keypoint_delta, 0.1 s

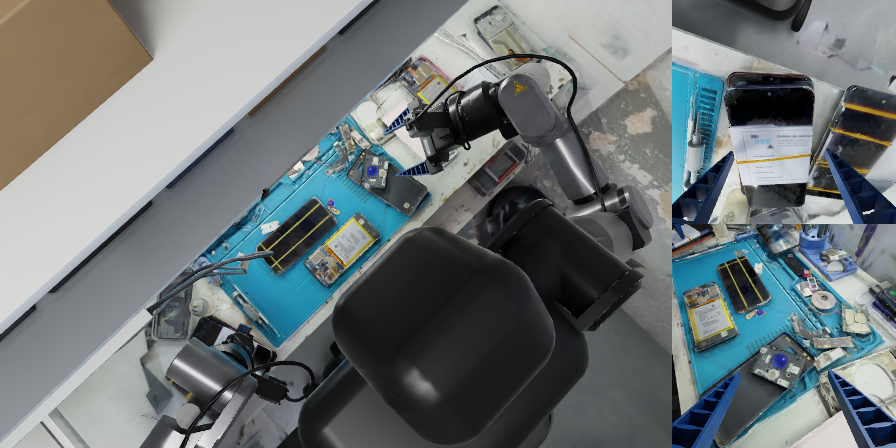R 123 962 296, -71 67 -21, -27 0 96, 87. L -208 1005 -122, -8 100 -2, -43 -5 -90, 89. Camera 1051, 0 99 15, 100 0 0

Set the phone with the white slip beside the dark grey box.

R500500500498500504501500495 L500501505503501504499501496
